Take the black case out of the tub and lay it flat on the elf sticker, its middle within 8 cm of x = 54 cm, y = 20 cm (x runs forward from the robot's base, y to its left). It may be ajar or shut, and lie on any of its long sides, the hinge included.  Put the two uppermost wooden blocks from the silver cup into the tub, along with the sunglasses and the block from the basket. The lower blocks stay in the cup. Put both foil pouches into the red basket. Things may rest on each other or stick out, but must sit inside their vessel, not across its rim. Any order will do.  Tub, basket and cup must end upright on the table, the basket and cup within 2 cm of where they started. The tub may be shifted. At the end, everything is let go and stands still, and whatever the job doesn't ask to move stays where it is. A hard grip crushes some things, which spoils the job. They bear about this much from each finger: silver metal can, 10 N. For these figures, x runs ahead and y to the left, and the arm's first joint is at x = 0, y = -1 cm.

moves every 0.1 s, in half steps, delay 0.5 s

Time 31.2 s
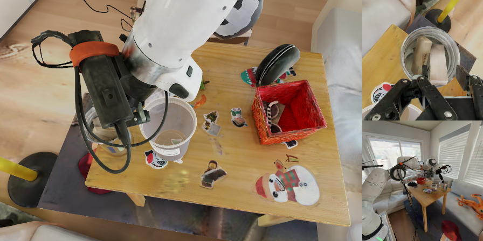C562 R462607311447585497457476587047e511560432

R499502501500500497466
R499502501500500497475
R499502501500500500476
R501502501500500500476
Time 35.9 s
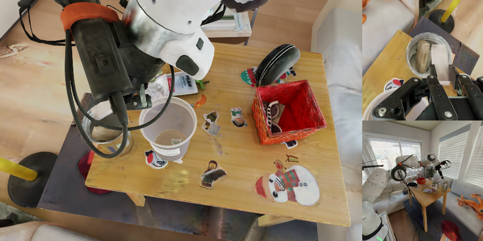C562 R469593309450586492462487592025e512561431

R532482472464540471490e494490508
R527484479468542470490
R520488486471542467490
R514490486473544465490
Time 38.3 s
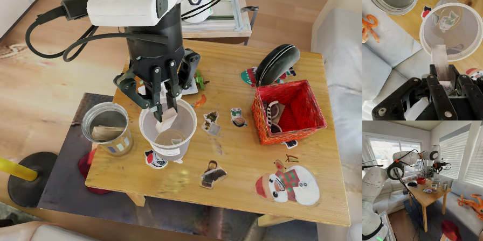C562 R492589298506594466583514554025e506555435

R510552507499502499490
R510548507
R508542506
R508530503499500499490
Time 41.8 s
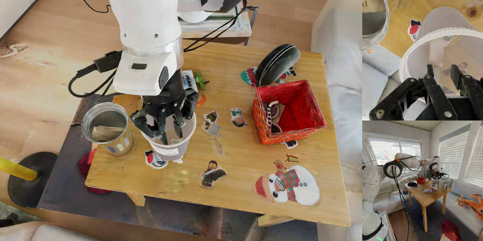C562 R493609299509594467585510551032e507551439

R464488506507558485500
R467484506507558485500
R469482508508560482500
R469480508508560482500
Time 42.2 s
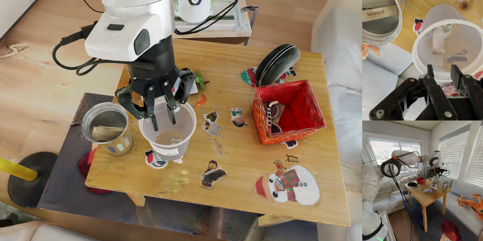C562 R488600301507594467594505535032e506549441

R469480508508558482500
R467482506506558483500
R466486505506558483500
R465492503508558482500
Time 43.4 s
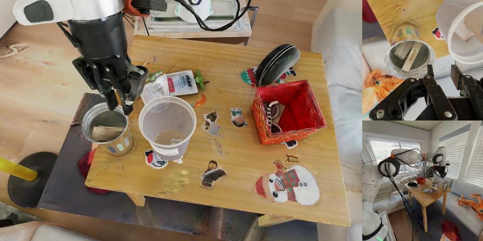C562 R469595306502595468589484457032e503550441

R489506486504524493500
R493506484503522494500
R492506486503522494500
R490508487506522494500
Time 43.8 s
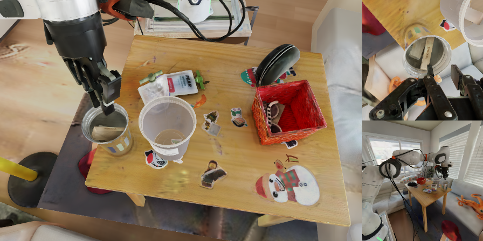C562 R460596307501595470572478434032e501552439

R489508488506522494500
R490508487506522494500
R498508486504516496500
R503506486503512497500
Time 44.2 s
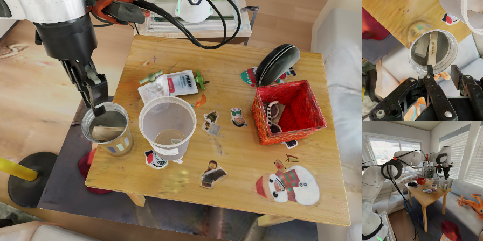C562 R457596307501595470565476427032e499554438

R509506486503508497500
R510504488504506499500
R510504488504506499500
R510506488
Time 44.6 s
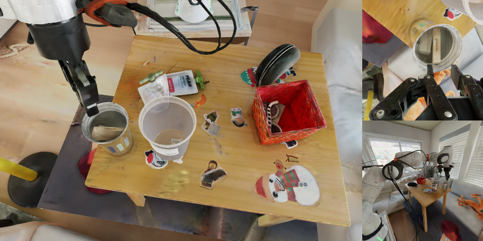C562 R454596307500596471558476422032e498555437

R507502485
R506494483
R505484487
R504478493
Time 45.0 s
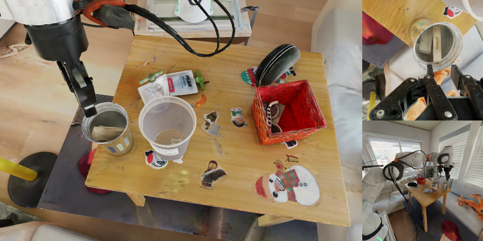C562 R454597307501596472556476421032e497557436

R503478497
R501486501
R501496501
R500502503
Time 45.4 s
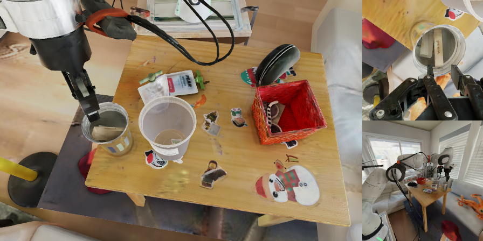C562 R455600306501596474554477419032e497560434

R500504503
R501504504
R500504503
R500504503
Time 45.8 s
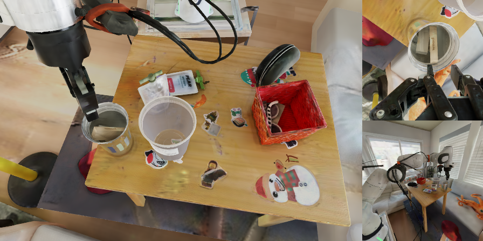C562 R455597305500596472555477420032e497560433

R500504503
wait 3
R501496501
R503496500
R503496500
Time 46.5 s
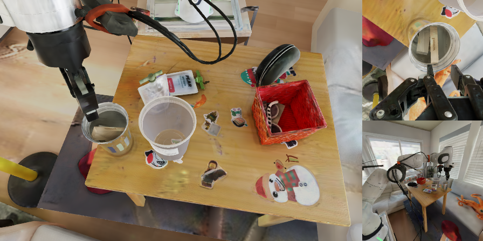C562 R455597305500596473554477419032e497560433

R502524496
R502554490499498501500
R502568490
R502570490
R502554496
R500538497
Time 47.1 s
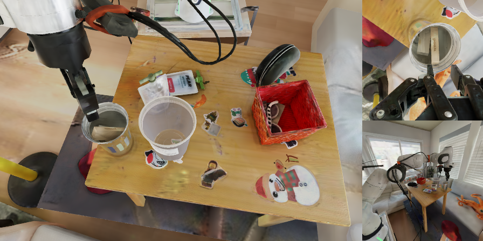C562 R455598305500596473554477419032e497560433

R499524499
R499516499
R499508499
hold
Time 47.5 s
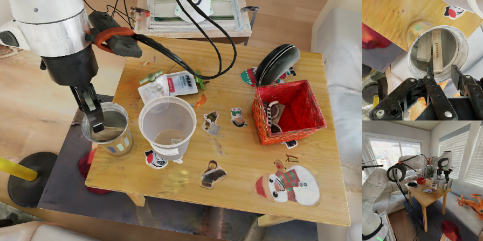C562 R455608303500596473553477419032e498560433

hold
R501498499497494500500
R501498499497494500468
R501498499500496500468
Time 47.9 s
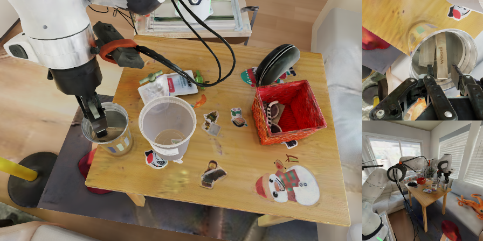C562 R455612303500596473553477418032e499560433

R503498500500498500471
R503500500500498500481
R503500500500498500486
R500500500500500500486
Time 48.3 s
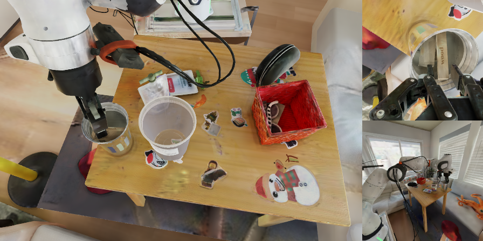C562 R455612303500596472554477419030e499560433

R500500500500500500486
hold
hold
hold
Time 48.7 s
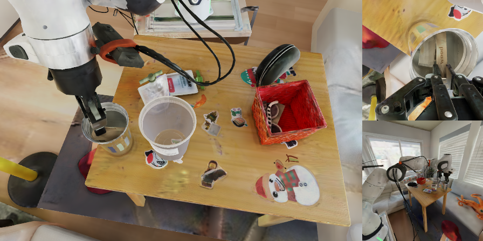C562 R455612303500596472555477420015e499559433

hold
R500464503
R498426507497500500490
R498382507493500501490
R497352508489500503490
R496386507491502503490
R496432507
R494480503
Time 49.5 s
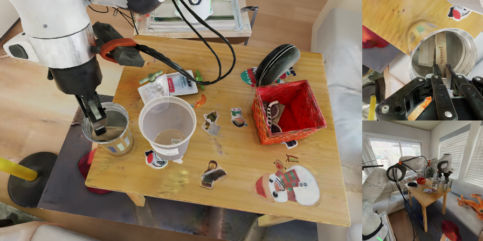C562 R455609303500596471556476421014e499558434

R493504498504504502490
R493510498504504502490
R493508498504504502490
R493506496
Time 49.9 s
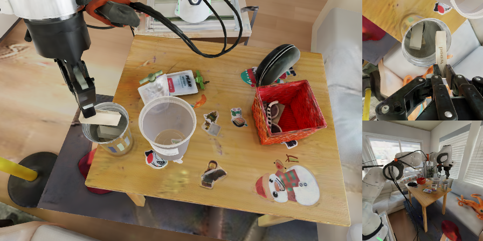C562 R456590304500594465557471423014e499555436

R492500494
R493496493
R494496494
R497496497
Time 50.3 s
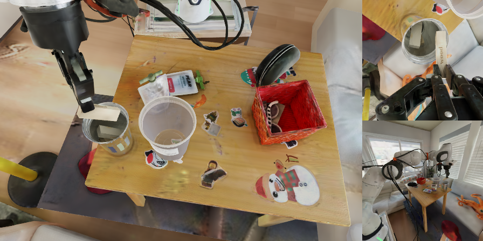C562 R456590305500594466557472423014e499555437

hold
hold
hold
hold
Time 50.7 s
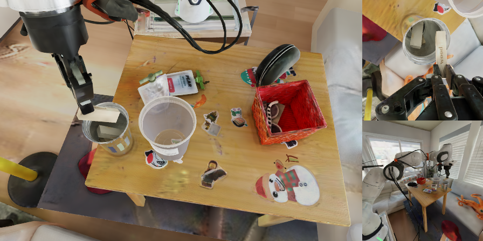C562 R455591304499594466556473422014e498557436

hold
hold
hold
R528490501501488507490
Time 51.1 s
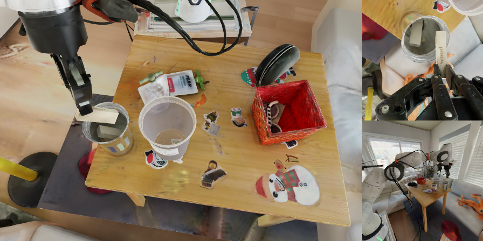C562 R455590304498594466556473421014e498557435

R557478499504478516490
R572472498504472518490
R586464498504466521490
R589460501505462523490
R571466505505466520490
R571470505506460524490
R574476502508456528490
R575486500511452531490
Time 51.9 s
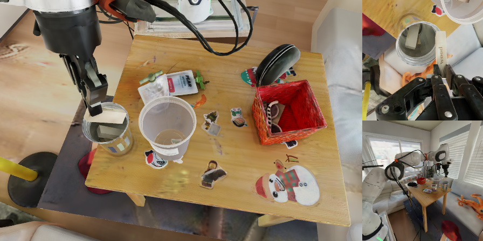C562 R464588302494594467564479426014e502557435

R579494499512450530490
R565522499511456526490
R550546497509462521490
R527576499508472514490
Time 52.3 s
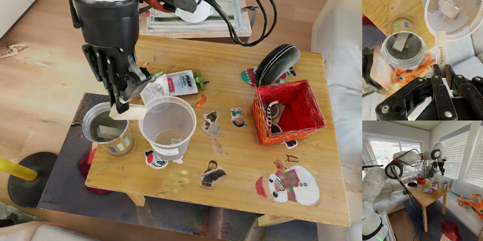C562 R475584301488594468578489438014e507556435

R511594500505480509490
R501600504503486503490
R498576510501490501490
R501568516500490500490
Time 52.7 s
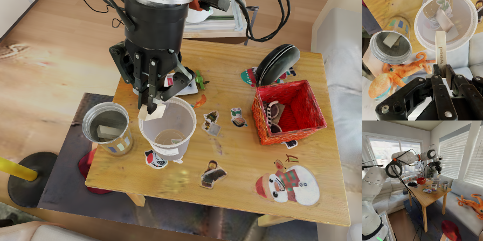C562 R486585300481594471589504454014e513556435

R507560519500490500490
R509556519500490500490
R509552519500492500490
R508544517499492499490
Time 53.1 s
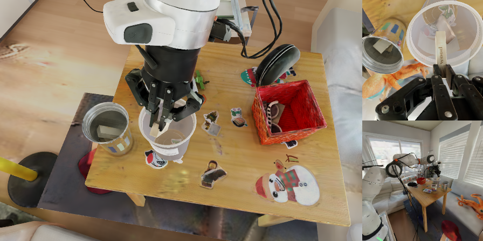C562 R487600298479594472591509459014e515555435

R508534517499492499490
R507526516499492499490
R508518517499494499490
R510516516499494499490
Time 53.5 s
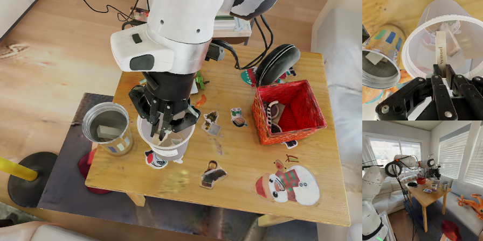C562 R487609298478594473591509460014e516555436

R510514516497494500490
R510510513497494500490
R510510513497494500490
R508508514499494499490
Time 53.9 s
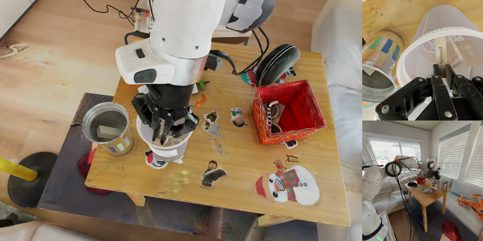C562 R487615299479594473591509460014e516554436

R508506514497494497490
R507502513496494498490
R508500512496494498514
R510498513499494499508
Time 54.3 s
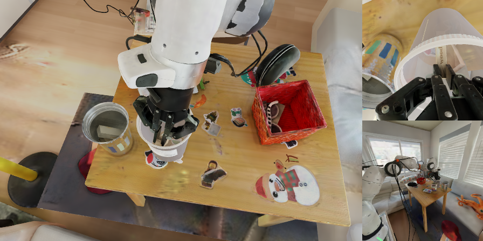C562 R487617299479594473591509460014e517554436

R511496512499494499508
R511496512499494499500
R510502513499494499500
R505508511
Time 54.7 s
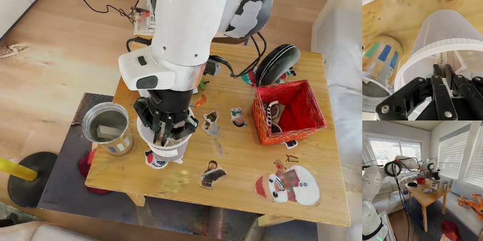C562 R487618299479594473591509460014e517554437

R501508510
R498508507
R499504501
hold
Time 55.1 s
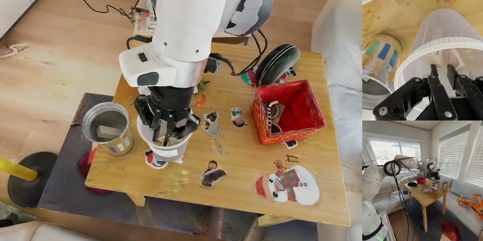C562 R488617300479594471592508461022e517552438

R500504497
R500504497
R500504497
R500504497
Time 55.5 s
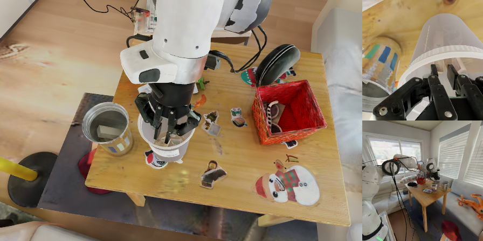C562 R488618301480594471592508462022e517551439

R500504497
R500504497
R500504497
R500504497
R500504497
R500504497
R500504497
R500502497
R504462504
R510420510
R526386519503500500500
R543362525504498502500
R561376535507496504500
R573402539508496506500
R578428542510496507500
R557450531506500506500
